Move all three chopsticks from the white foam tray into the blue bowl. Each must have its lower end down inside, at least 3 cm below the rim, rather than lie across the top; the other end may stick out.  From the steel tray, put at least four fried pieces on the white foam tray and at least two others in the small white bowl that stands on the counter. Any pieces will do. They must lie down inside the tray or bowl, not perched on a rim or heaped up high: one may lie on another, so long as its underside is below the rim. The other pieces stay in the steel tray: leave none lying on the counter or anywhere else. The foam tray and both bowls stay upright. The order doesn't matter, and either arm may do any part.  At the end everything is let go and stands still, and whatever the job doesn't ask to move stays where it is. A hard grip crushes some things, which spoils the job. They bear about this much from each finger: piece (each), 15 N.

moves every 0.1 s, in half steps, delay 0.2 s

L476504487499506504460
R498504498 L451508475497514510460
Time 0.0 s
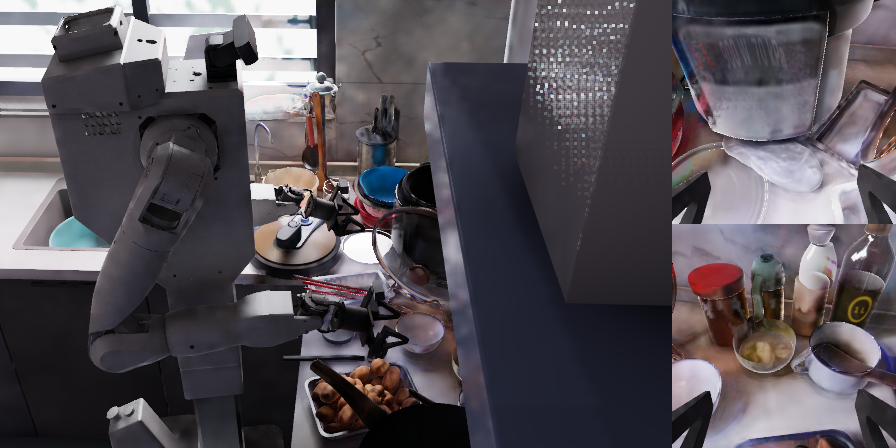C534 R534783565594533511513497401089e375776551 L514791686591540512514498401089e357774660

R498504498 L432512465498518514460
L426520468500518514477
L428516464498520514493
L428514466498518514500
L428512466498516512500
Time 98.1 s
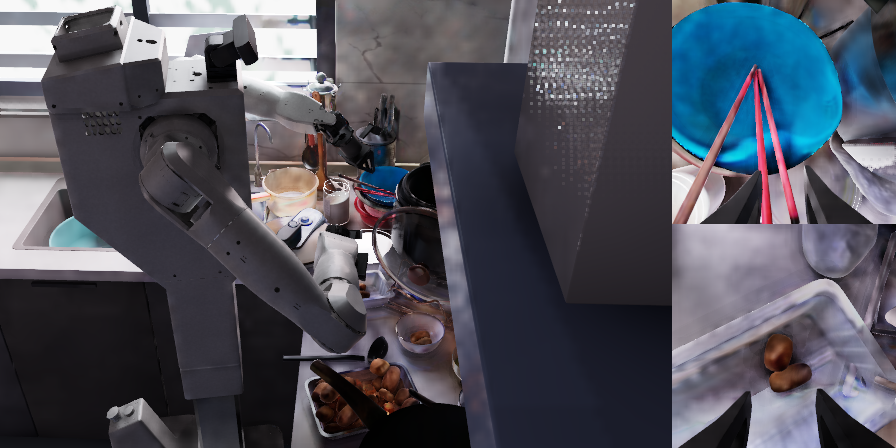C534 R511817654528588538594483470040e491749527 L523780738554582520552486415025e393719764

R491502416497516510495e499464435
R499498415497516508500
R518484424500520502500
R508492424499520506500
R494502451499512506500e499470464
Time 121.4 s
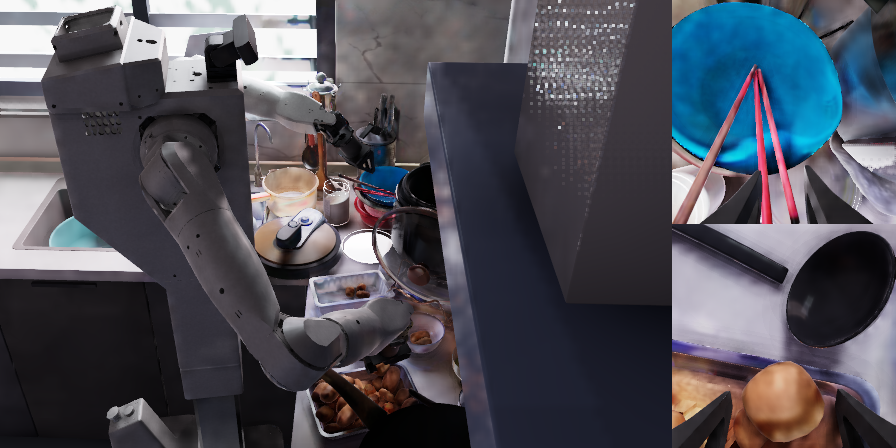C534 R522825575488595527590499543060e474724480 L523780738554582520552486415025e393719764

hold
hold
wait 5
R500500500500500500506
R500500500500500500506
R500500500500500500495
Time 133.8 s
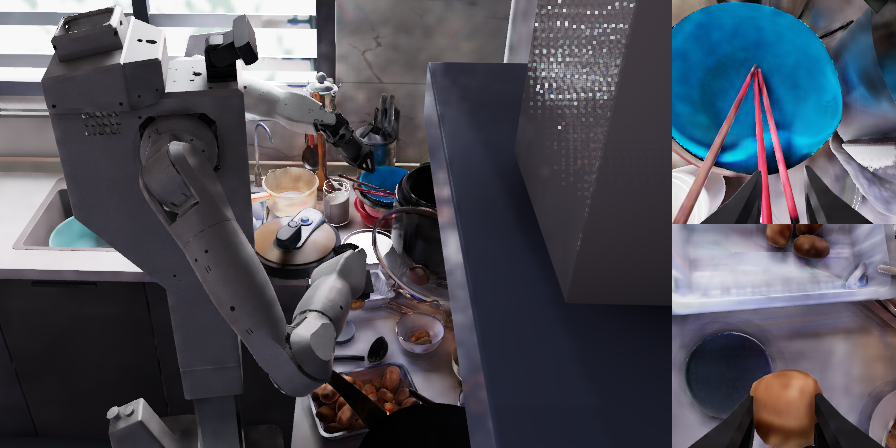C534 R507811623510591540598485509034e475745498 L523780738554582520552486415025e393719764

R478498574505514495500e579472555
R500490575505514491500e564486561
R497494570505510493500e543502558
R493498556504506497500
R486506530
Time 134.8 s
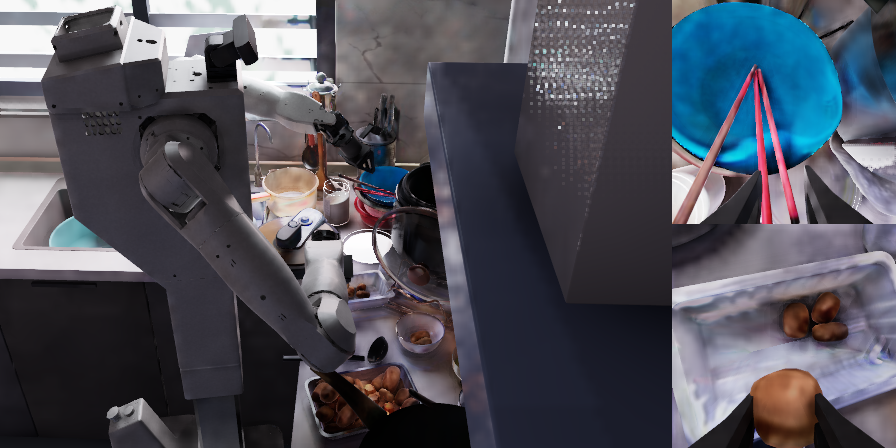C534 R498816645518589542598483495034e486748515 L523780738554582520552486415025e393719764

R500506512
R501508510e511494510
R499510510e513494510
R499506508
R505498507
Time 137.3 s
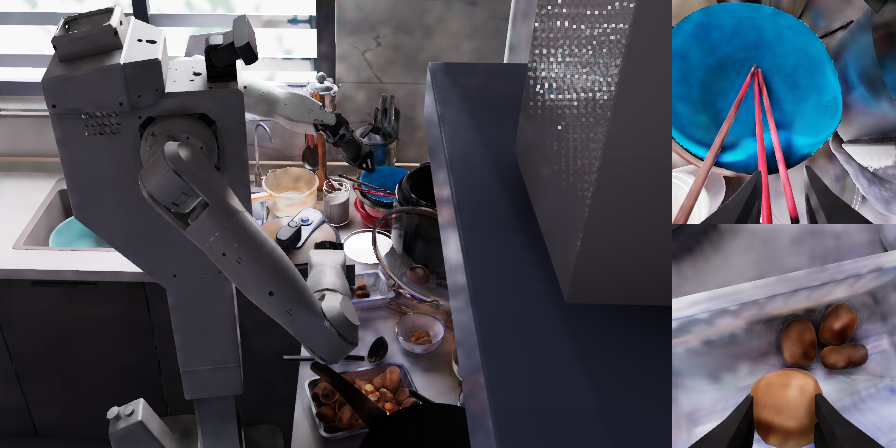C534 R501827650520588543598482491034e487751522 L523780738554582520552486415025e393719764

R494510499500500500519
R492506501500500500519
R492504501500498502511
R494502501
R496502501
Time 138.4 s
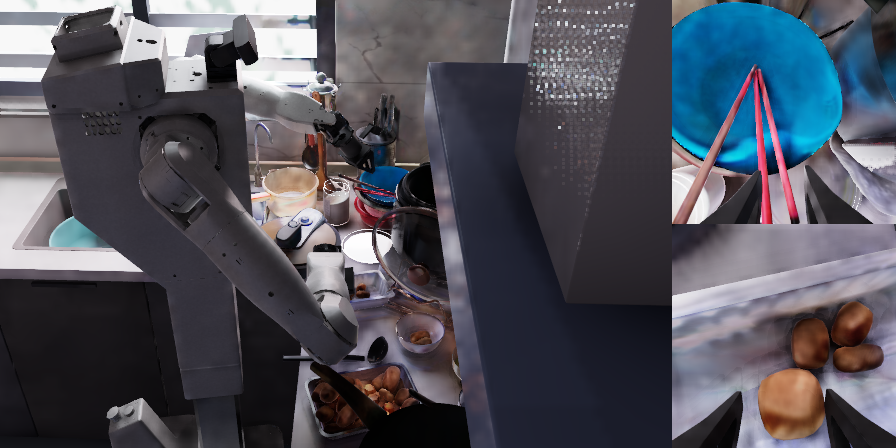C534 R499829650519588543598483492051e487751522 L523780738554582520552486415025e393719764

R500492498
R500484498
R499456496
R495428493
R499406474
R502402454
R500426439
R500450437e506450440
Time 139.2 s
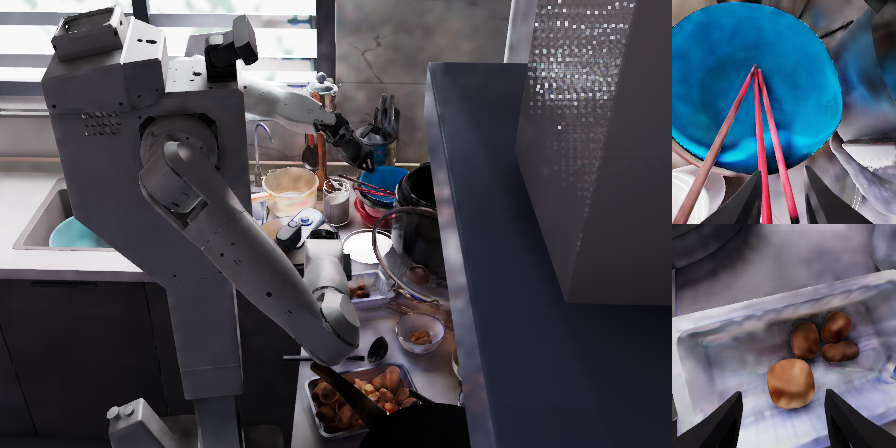C534 R497814649518588544598483493051e488748518 L523780738554582520552486415025e393719764

R501478460e509466465
R508490483
R508492501
R499496504
R502496502
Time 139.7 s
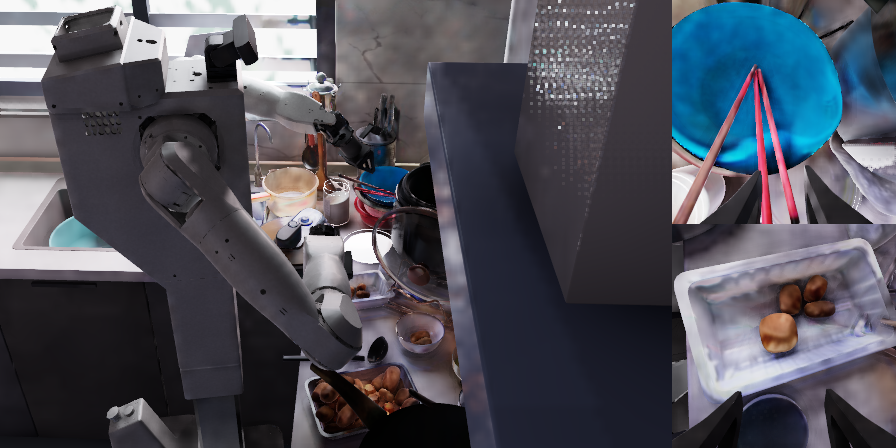C534 R497806638519589542598483492051e488740508 L523780738554582520552486415025e393719764

hold
hold
hold
hold
hold
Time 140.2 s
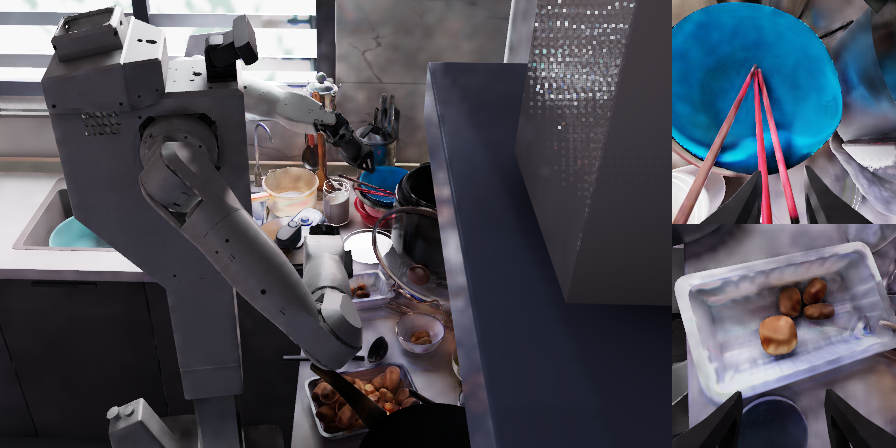C534 R498806638519588543598483492051e489740508 L523780738554582520552486415025e393719764

hold
hold
hold
hold
hold
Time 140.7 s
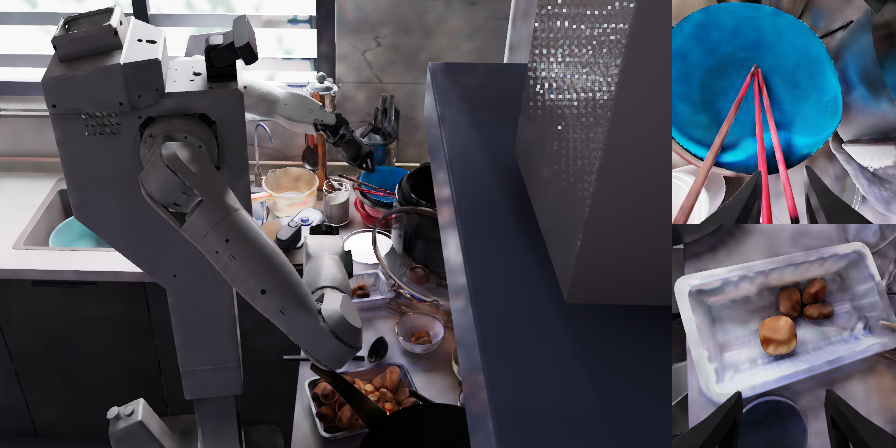C534 R498806638519588543598483492051e489740508 L523780738554582520552486415025e393719764

hold
hold
hold
hold
hold
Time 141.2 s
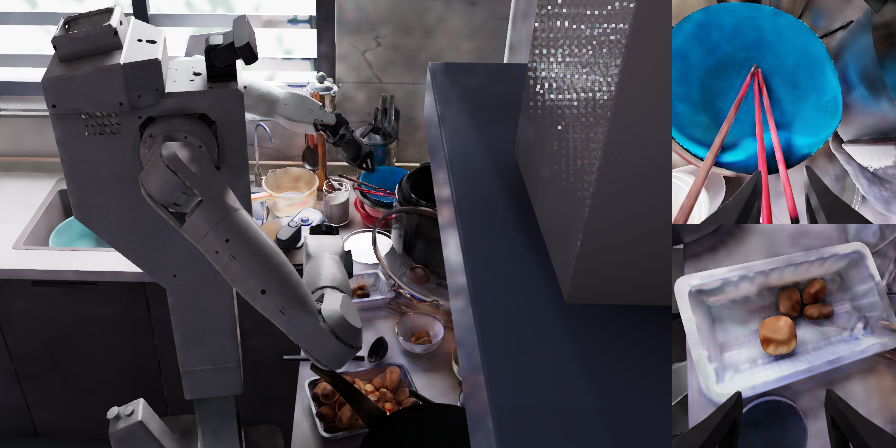C534 R498806638519588543598483492051e489740508 L523780738554582520552486415025e393719764

done
